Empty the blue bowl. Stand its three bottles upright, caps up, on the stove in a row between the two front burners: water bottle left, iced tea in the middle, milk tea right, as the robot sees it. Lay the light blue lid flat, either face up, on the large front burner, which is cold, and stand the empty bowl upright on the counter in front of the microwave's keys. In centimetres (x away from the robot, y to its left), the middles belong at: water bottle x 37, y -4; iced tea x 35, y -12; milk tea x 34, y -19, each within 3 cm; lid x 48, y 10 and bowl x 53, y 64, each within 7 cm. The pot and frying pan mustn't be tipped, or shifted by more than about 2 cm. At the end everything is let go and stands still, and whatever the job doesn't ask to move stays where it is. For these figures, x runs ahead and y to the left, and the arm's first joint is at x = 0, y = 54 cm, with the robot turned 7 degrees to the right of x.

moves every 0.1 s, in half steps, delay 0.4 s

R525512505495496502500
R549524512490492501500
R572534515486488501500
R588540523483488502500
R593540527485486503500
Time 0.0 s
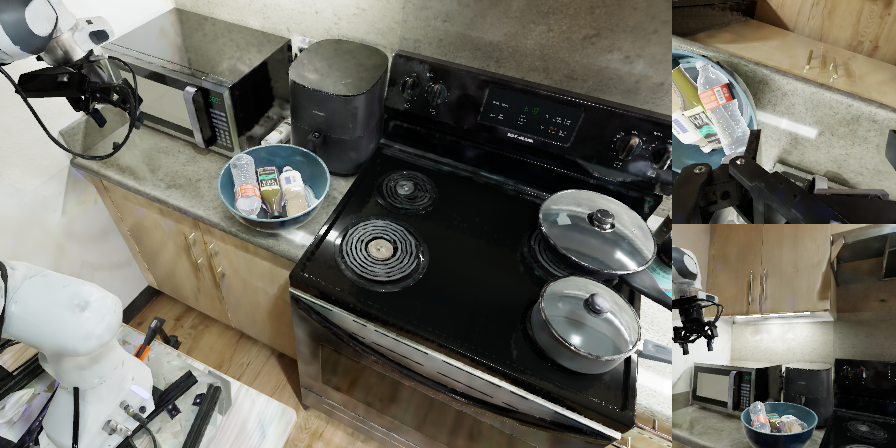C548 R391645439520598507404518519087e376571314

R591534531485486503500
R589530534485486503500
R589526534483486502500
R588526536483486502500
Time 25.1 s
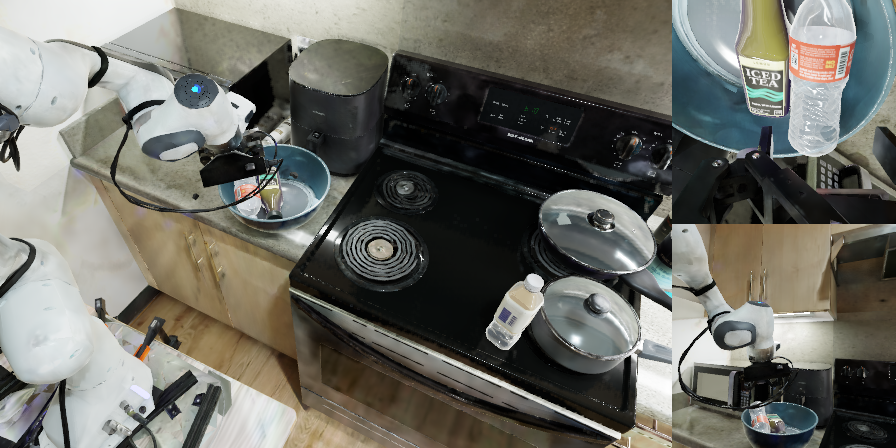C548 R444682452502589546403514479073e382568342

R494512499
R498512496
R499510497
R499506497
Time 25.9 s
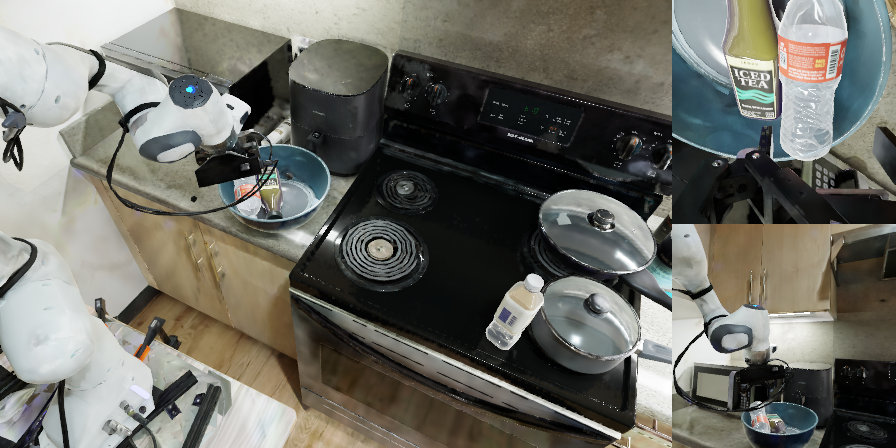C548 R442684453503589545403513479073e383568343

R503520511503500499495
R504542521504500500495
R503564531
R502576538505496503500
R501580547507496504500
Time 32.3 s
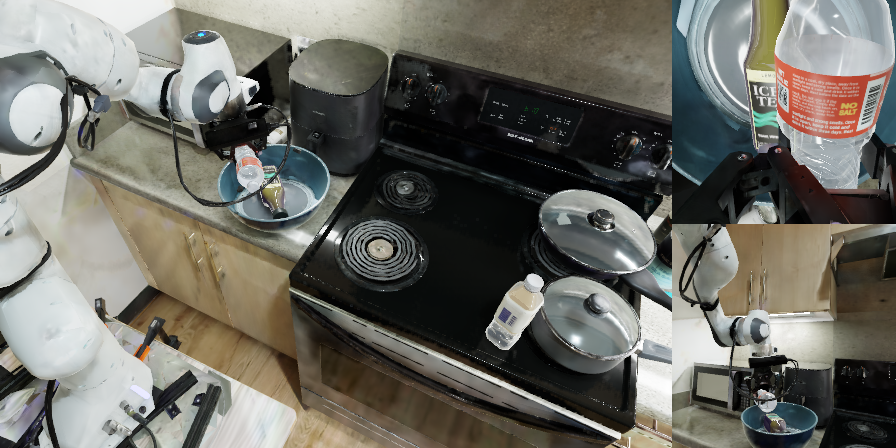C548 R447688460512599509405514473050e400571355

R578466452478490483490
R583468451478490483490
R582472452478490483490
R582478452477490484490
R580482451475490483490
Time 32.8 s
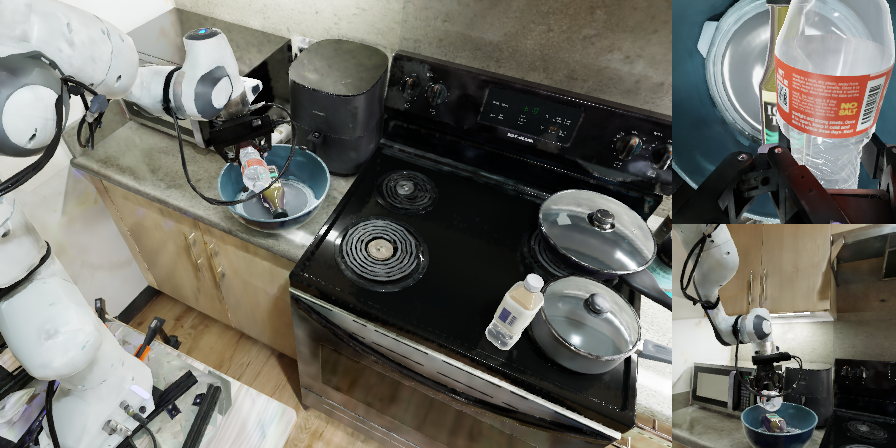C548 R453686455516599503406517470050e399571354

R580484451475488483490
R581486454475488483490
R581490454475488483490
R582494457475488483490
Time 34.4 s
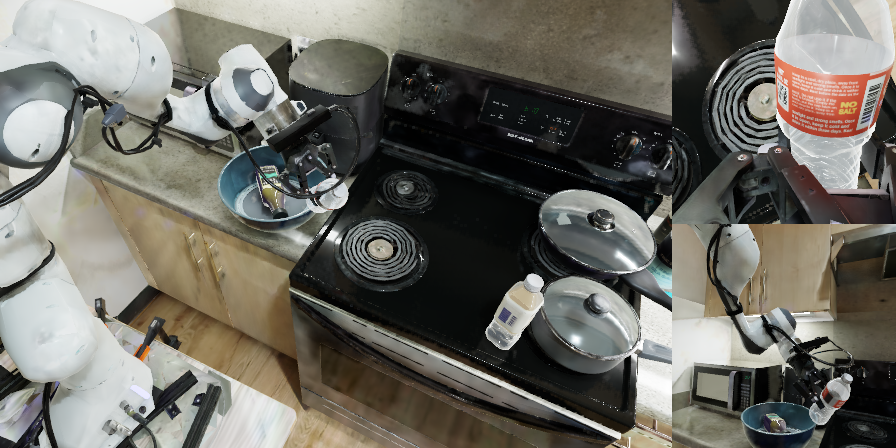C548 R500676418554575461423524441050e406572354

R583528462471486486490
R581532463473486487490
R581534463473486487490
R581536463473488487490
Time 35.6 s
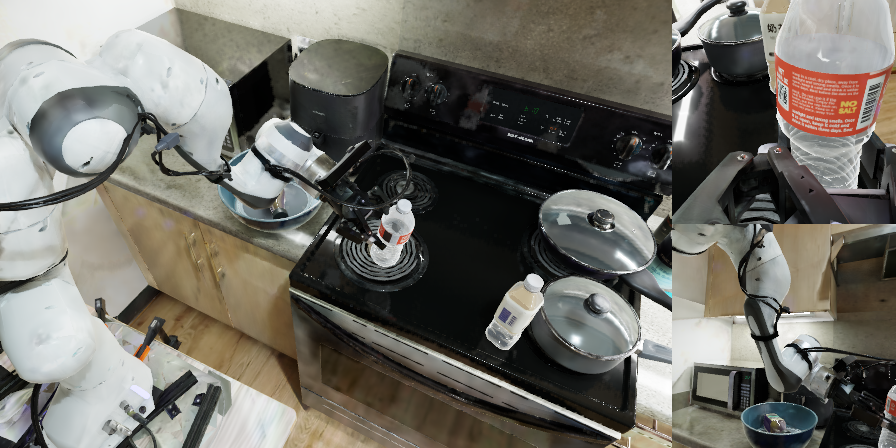C548 R535679391577535447441508420050e420578360

R555564488
R549566495
R542566503503494502490
R539568504503494502490
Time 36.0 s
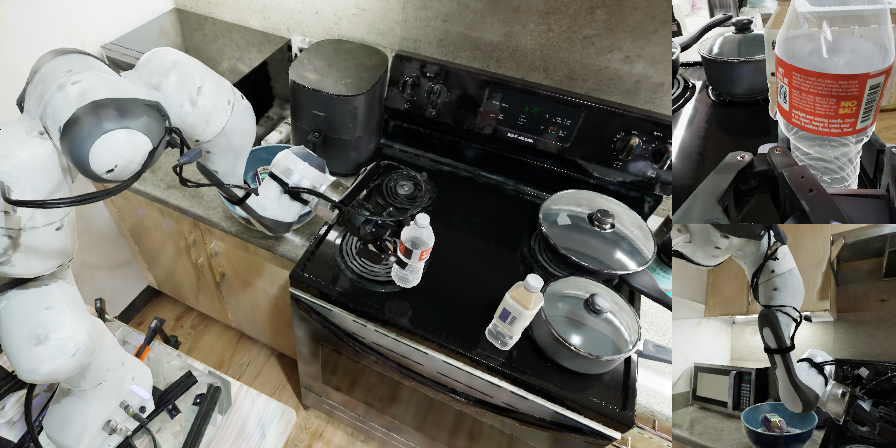C548 R545683383581525447445502416050e427583362

R535568504505494503490
R528562507506494506490
R521560512506494506490
R515558518506494506490
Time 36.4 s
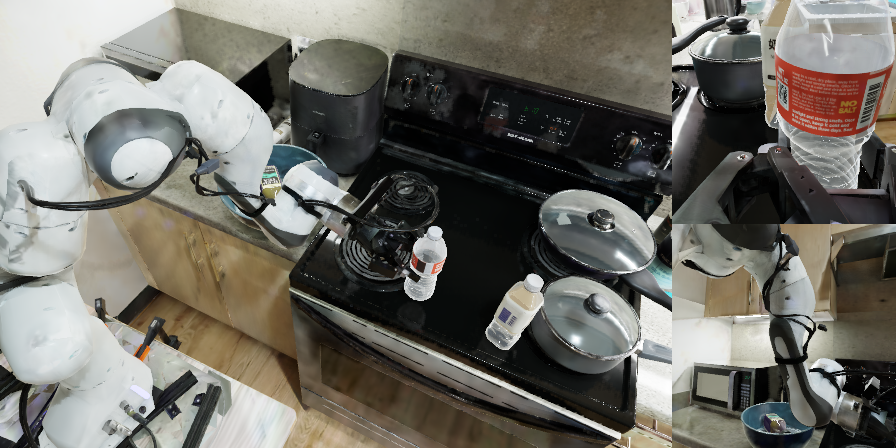C548 R551688378582522446445500417050e432586364

R511558520507494504490
R510558519507494504490
R510558519507494504490
R508556518507494504490
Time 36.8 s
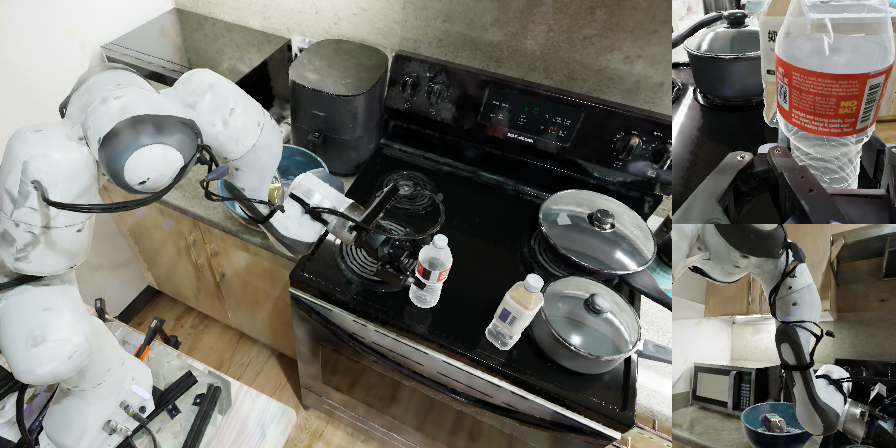C548 R554691377582521446445500417050e435589365

R508554518506494506490
R508550518504494505490
R508546518504494505490
R508542518505494503490
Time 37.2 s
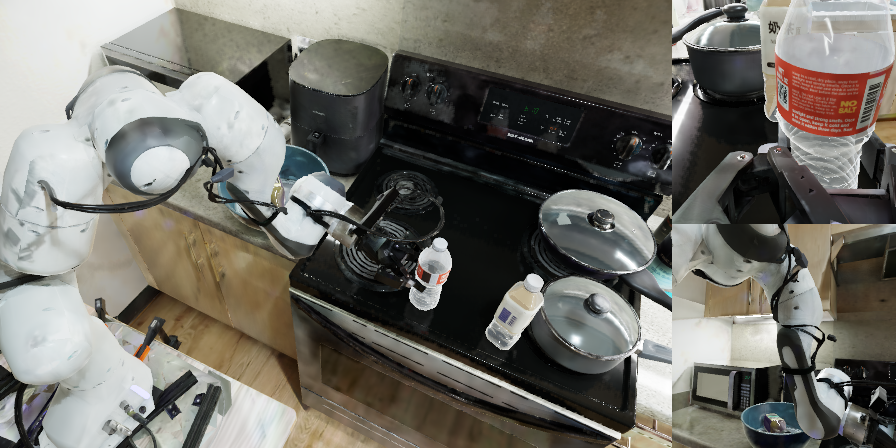C548 R554694377582521446445500417050e436590366

R508540518507494504490
R508538518507494504490
R507534516505496503490
R506524510
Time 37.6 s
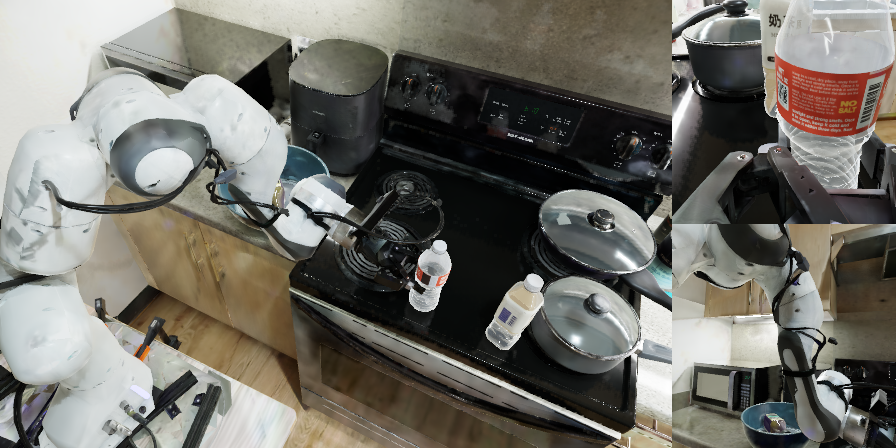C548 R554695377582522446445500416050e437591366

R503514506
R499508506
R495508504
R496508502
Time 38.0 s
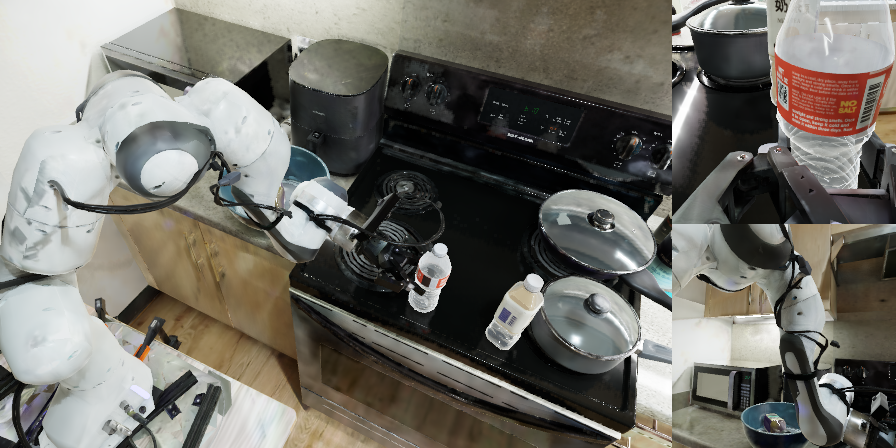C548 R555699378582524448447501416050e438592367

R496508502
R495508502
R496508500
R496508500
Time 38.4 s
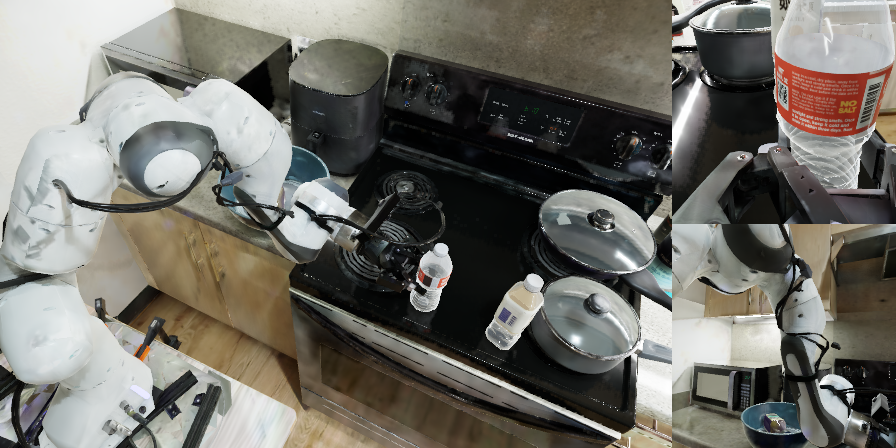C548 R555699379583523449447502415050e438593368

R496508500
R496508500
R496506500
R496506500501500503527
R496506500501500503527
R496506500501500503527
R498498495498502499520
R500486491497502498511
R502480492
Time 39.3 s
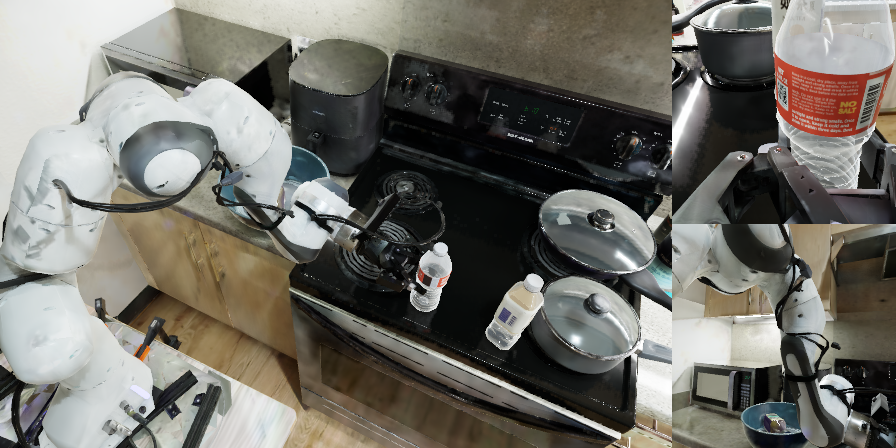C548 R555700379583524449447502415054e438593368

R502480492
R501480494
R500482496
R499486497
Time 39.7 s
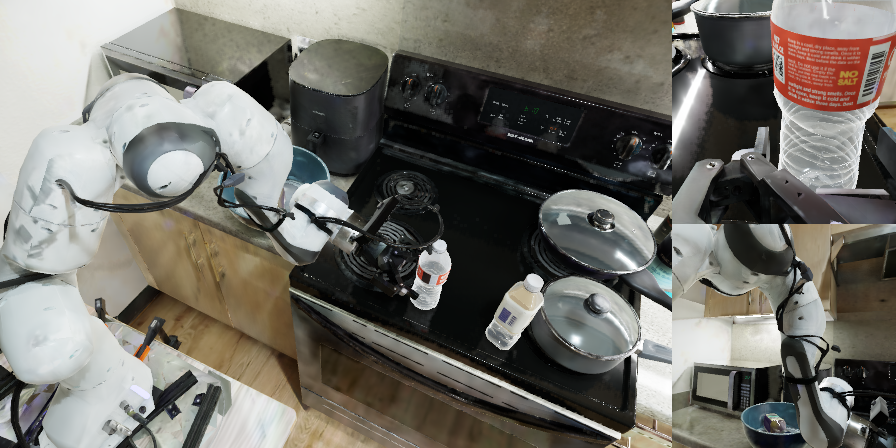C548 R555703380583526450448502415077e439594368

R498490499
R497496498
R496500500
R475482511
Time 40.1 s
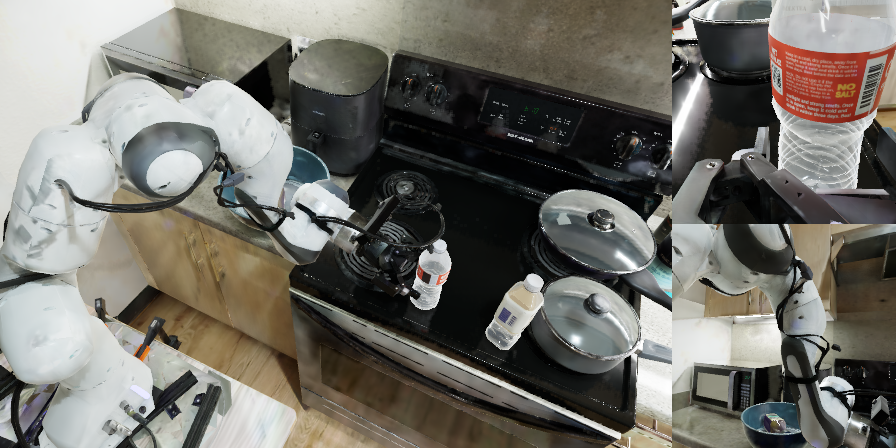C548 R555701379583525449447502415077e439594368

R457464524
R442444534503504502500
R433432538507506504500
R429428540513510510500
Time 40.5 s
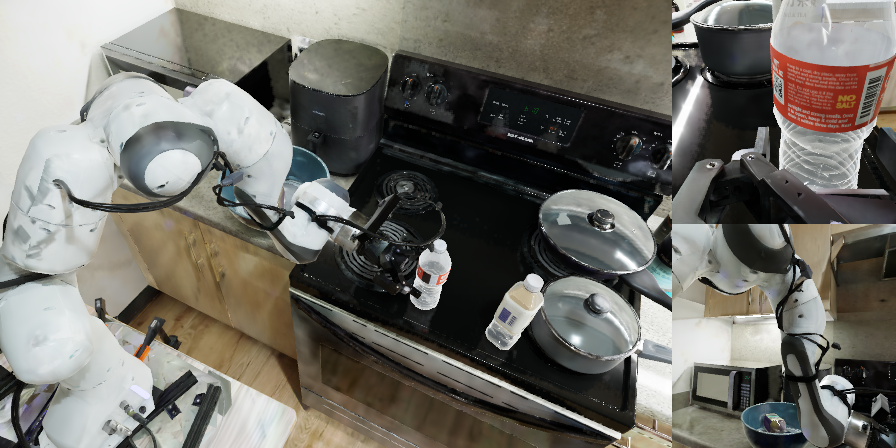C548 R555700379583524449447501415077e438593368

R427432539518514513500
R426438541523518516500
R426446545527520518500
R426456550529520521500
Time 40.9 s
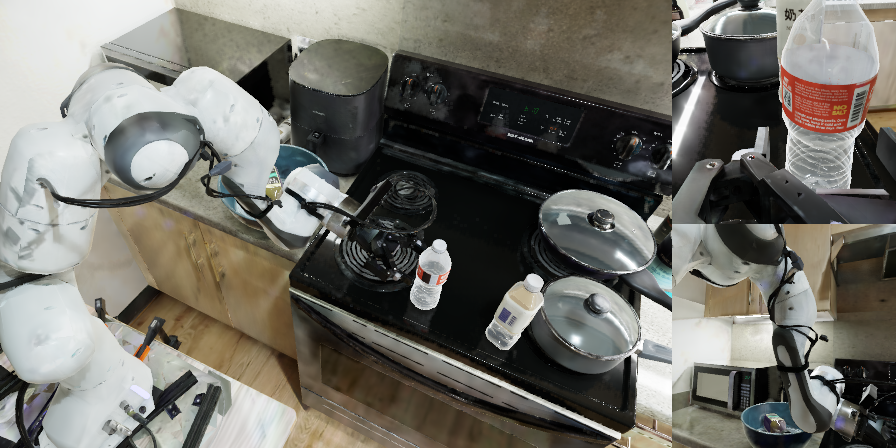C548 R549693385582526448446502416077e433589367

R426464554529518521500
R430470559529518521500
R432474563531518522500
R435478566532518520500
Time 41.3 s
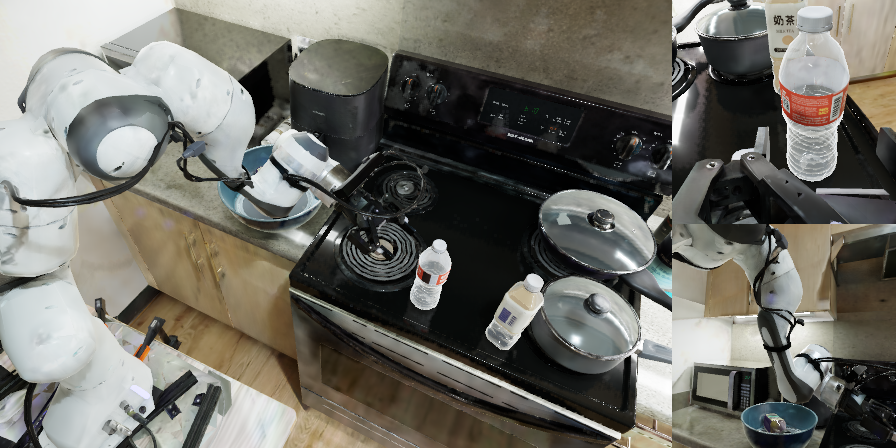C548 R539684392575538445438507422077e425582364

R435480569532518520500
R436484572529518521500
R434486571529518521500
R434488571529518521500
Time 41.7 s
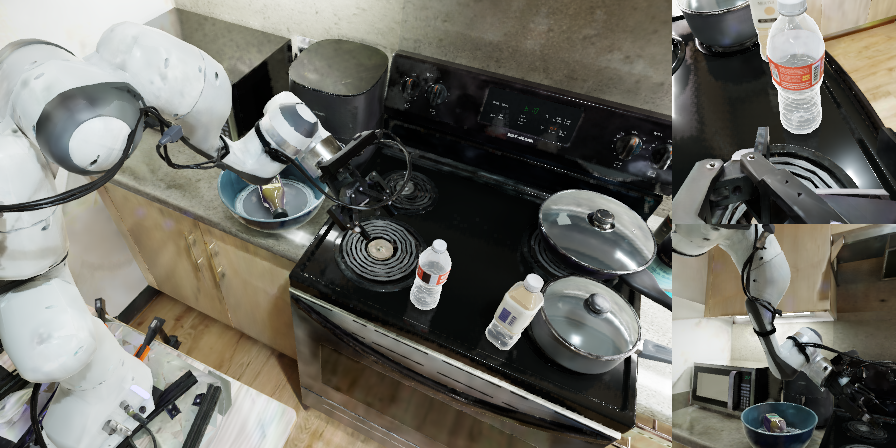C548 R528679400564554446430512429077e419578361

R434490571529518521500
R434492571529516521500
R433492570529516521500
R433496570529516521500
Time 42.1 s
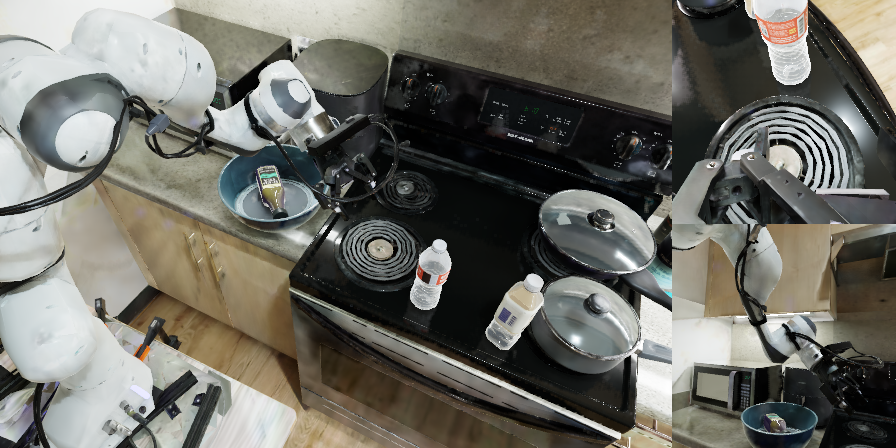C548 R517676410553569451423515437077e415576360

R432498572529516521500
R432500572529514521500
R434504573529514521500
R434506575531514522500
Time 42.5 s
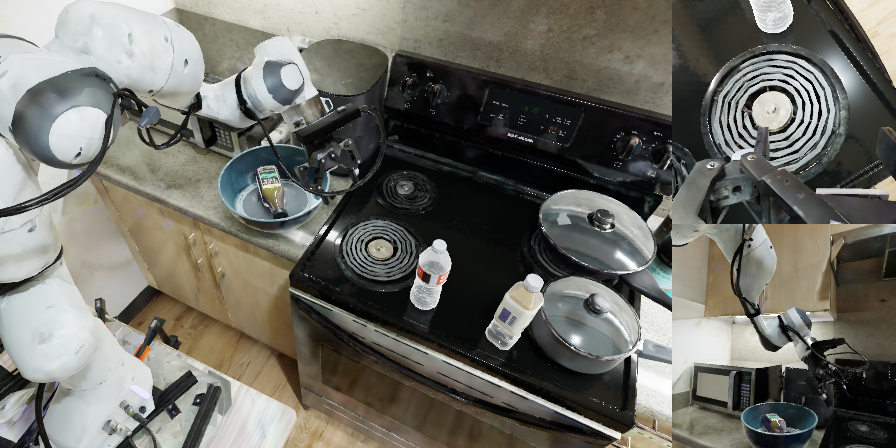C548 R506676420542581459417515446077e413575359

R436510576532514520500
R436512576532514520500
R437516575532514520500
R434520571532514520500
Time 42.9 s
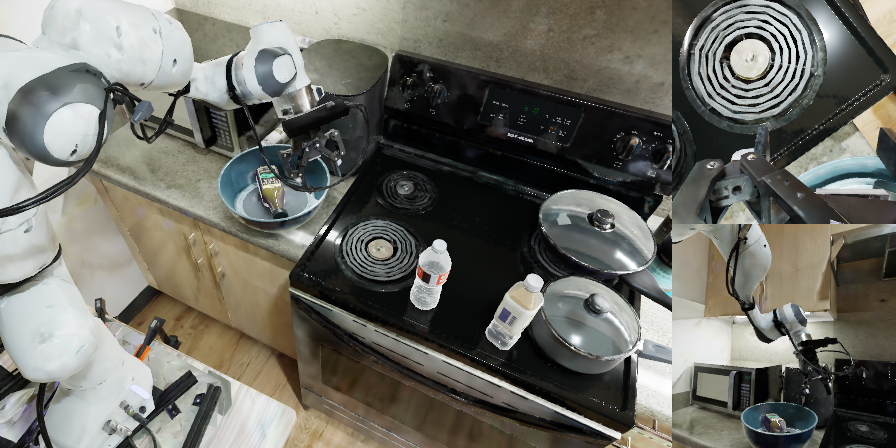C548 R495676430529590468412512454077e411575359

R434522568533514519500
R431530564531514518500
R430532559531514518500
R451524539523510513500
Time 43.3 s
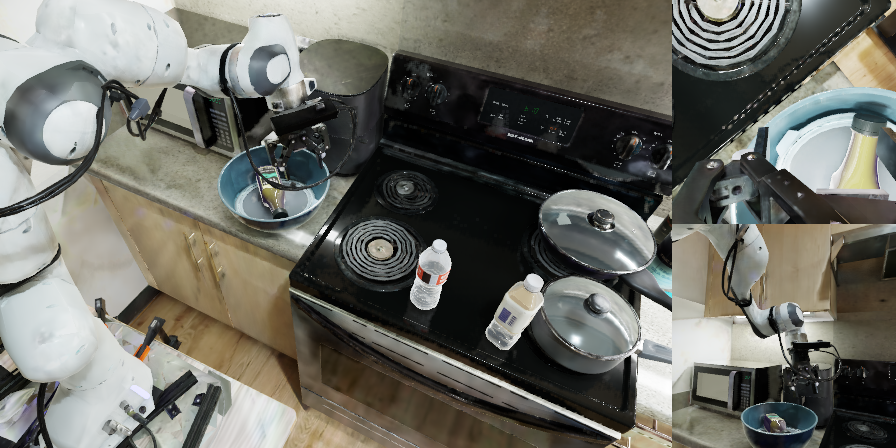C548 R484678440517597480408508461077e410574359

R456524533519510511500
R460522530517510510500
R460522530516508509500
R471516523513506505500
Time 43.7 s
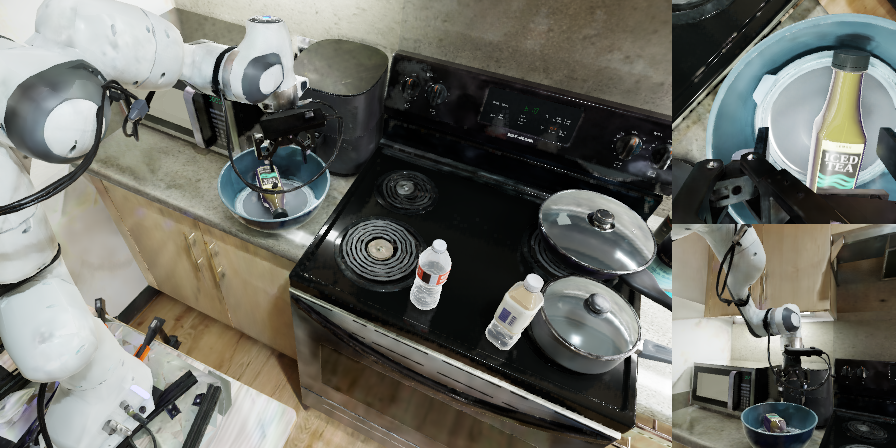C548 R473682450506600494406504467077e410574359

R476516518510506503500
R478514518508506502500
R479514516508506502500
R481512517506506501500
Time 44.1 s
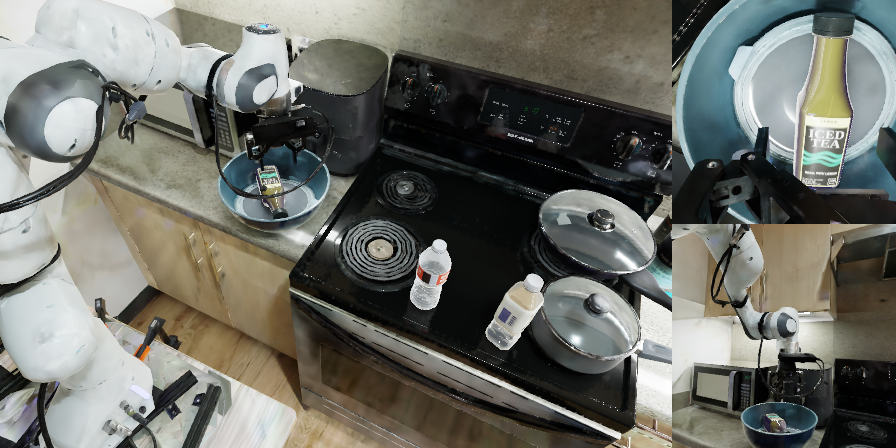C548 R467685454500600501405501470077e409574359

R484512516506506501500
R487512515506508501500
R487512515506508501500
R487514515506508501500
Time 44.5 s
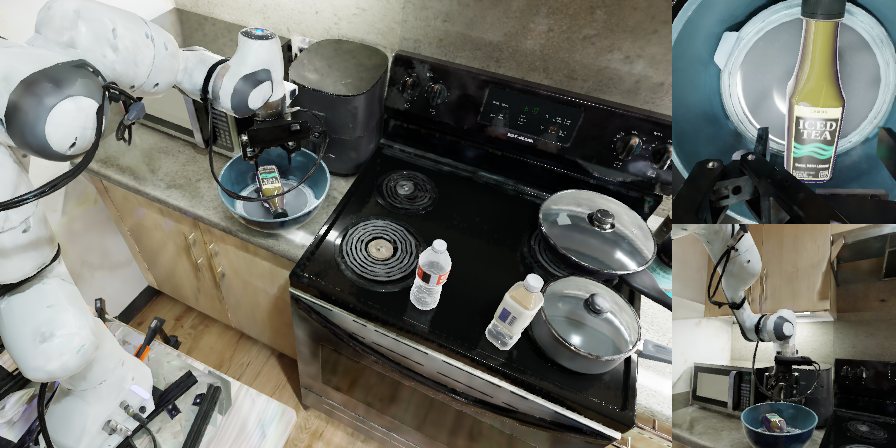C548 R463688456499600503405500470077e409574359

R489512515504508500500
R495508513504508500500
R499506511504508500500
R501504510504508500500
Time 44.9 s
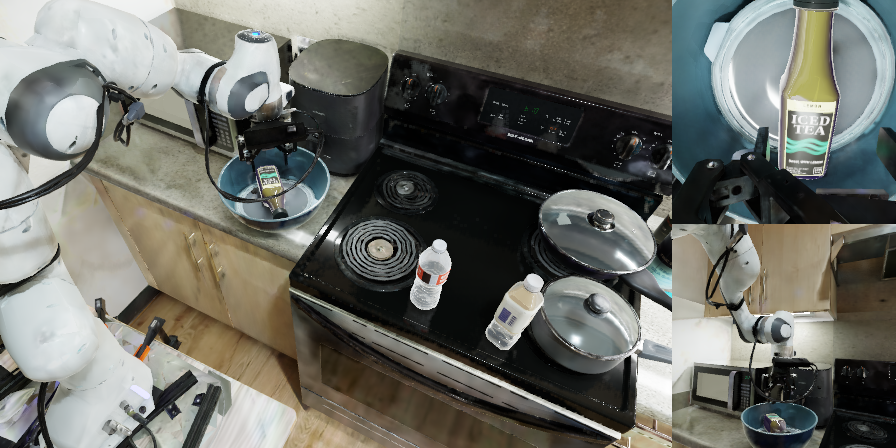C548 R461689457498600504405500469077e409574360

R501506510503508502500
R502504508503508502500
R502504508502506501500
R503506506
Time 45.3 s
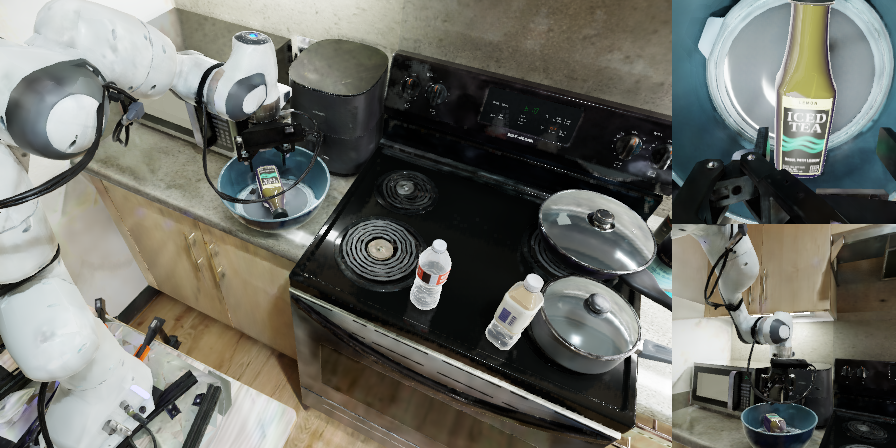C548 R460689458498600505405500469077e408574360

R502506504
R502506504
R502504501
hold
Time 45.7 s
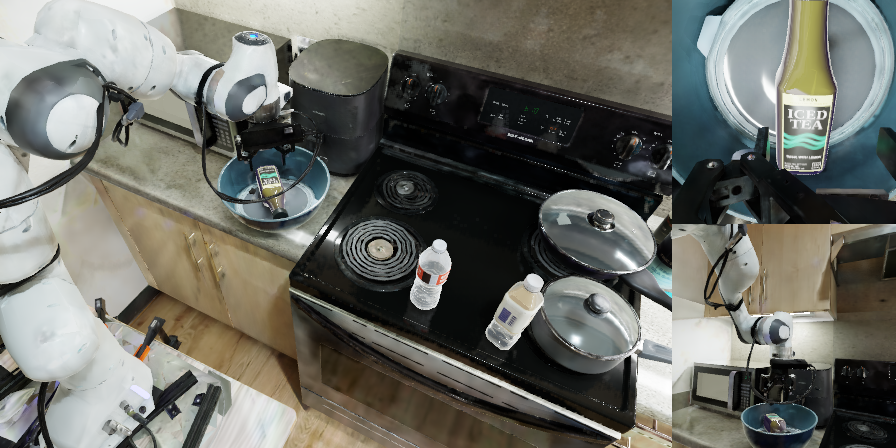C548 R460689459498600506404500472077e409574360

hold
hold
R501496503
R501496503
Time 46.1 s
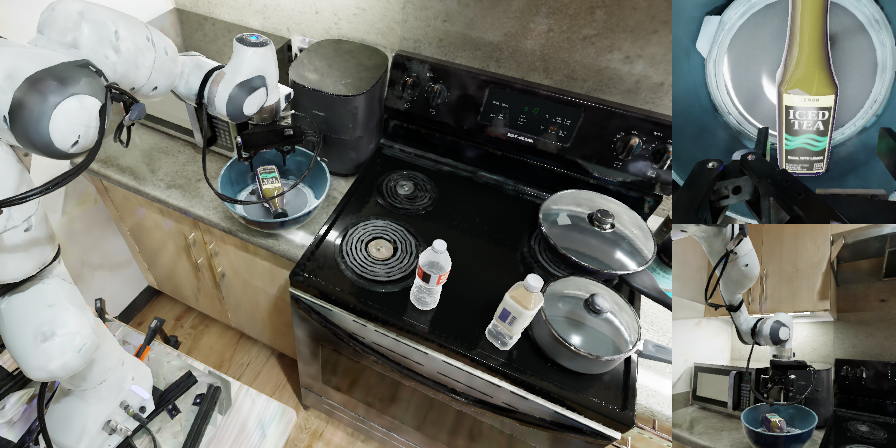C548 R460690459498600506404500473077e409574360

R502496501
R502496501
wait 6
R500526500500500500508
R501550503500500500508
R500574504500500500506
R502590505
R502598504
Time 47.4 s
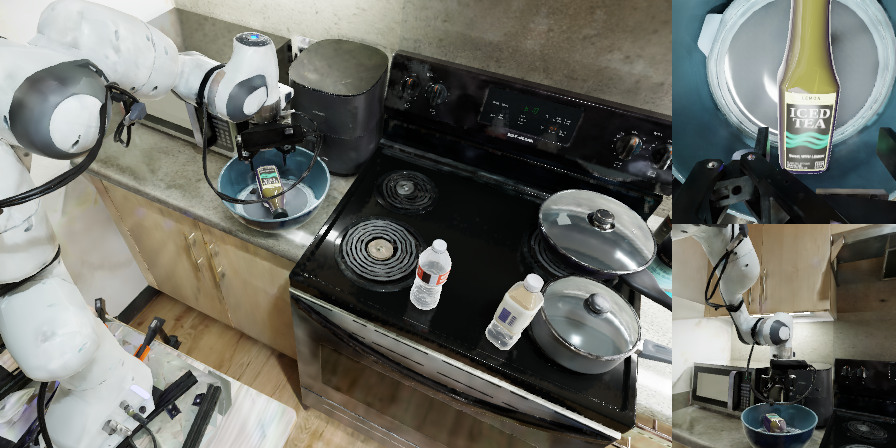C548 R460690459498600506404500473079e409575361

R502596504
R502582504
R501566503
R502550501
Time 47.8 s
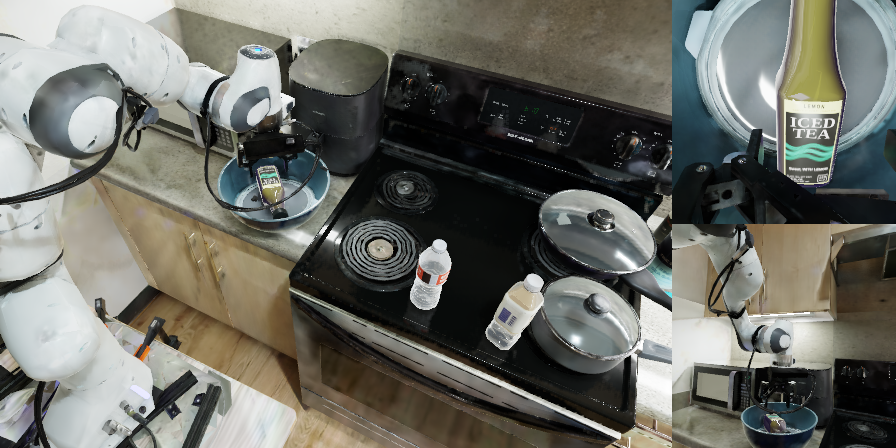C548 R460698460497600506404498473086e412577364

R502538501
R503528499
R503522499
R503516499
